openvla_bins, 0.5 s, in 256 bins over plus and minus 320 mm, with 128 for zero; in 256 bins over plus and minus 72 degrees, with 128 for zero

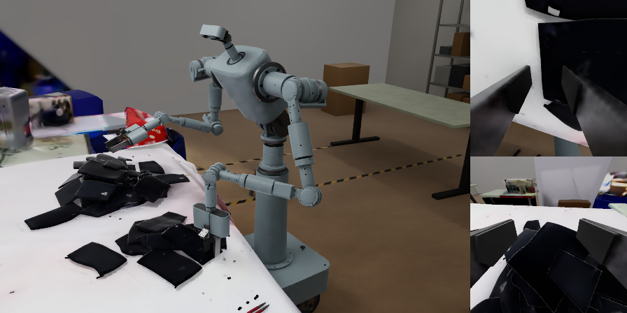R -611 -47 2034, -80 49 -35, -53 -28 80, 88. L -89 359 1575, 0 94 35, -79 -21 57, 43. Base. Head 0 66. Camera 912, 0 -94 -34

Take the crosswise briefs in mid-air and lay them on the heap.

128 128 128 128 128 128 254 128 133 129 128 128 128 127 128 128 128 128 128
